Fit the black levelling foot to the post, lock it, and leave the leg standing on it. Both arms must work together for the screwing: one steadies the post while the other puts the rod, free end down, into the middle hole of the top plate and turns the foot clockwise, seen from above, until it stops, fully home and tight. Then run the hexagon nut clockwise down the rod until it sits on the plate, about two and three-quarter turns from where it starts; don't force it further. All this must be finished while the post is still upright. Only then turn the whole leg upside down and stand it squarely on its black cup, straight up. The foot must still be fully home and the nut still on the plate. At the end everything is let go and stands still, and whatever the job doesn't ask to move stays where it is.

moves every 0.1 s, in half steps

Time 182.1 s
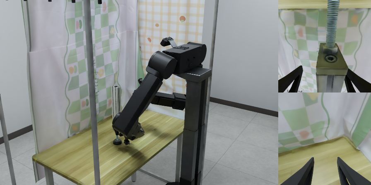C520 R493682742446534577582500557043e587686714 L463712677436499577423501436075e474662588

L497504492
L511500485
L526494478500500497500
L543488464
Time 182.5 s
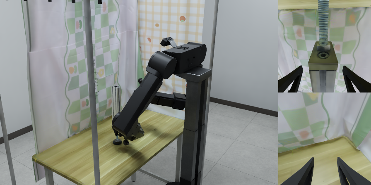C520 R493682742446534577582500557043e587686714 L463711674435499576424499435075e474661586

L561488455504502495500
L550494471503504493500e504496482
L540490476503502493500e499492488
L532482476
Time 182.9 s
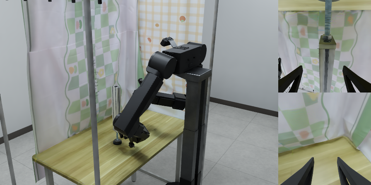C520 R493682742446534577582500557043e587686714 L471711667436500577423501436075e475661582

L526476478
L529486479
L533494481
L527494483
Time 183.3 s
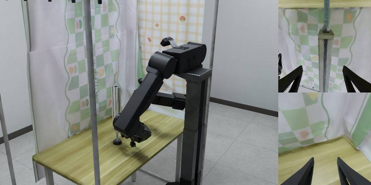C520 R493682742446534577582500557043e587686714 L473708664436499577423501436075e475659579

L521494485499500498500
L520496483e498496497
L522496486e497496500
L519498489
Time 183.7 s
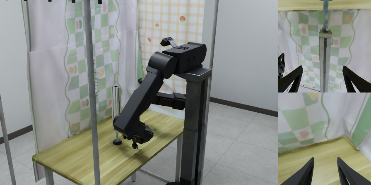C520 R493682742446534577582500557043e587686714 L476709660436500577423500436075e476659578

L506490495503500500500
L508494497
L507494500
L506494501
L506494501
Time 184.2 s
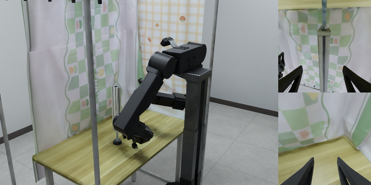C520 R493682742446534577582500557043e587686714 L476708659436499577423500436075e475658578

L506494501
L506496501
L504498499
hold
